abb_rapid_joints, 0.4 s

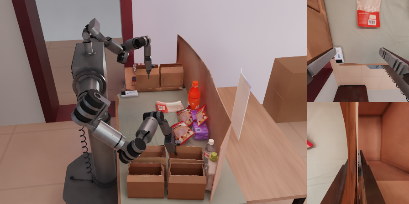R joints 142 -77 14 81 33 -83 -101, 462 -301 135, 33 -8 -94, -22 -98 1, 4. L joints -127 -60 132 -114 -52 115 -54, 385 431 282, 1 -2 -100, -1 -100 2, 78. Camera 154 -1491 1347, 12 82 -56, 99 -14 0
T_ROB_R: MoveAbsJ [141.6,-77.4,13.6,80.7,32.9,-83.2,-101.3], vmax, fine, tool0;
T_ROB_R: g_MoveTo 4.0;
T_ROB_L: MoveAbsJ [-127.1,-59.6,131.6,-114.3,-52.1,115.3,-54.4], vmax, fine, tool0;
T_ROB_L: g_MoveTo 77.6;

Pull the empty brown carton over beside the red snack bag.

T_ROB_R: MoveAbsJ [142.7,-78.8,13.6,80.2,33.4,-84.4,-101.0], vmax, fine, tool0;
T_ROB_R: g_MoveTo 0.0;
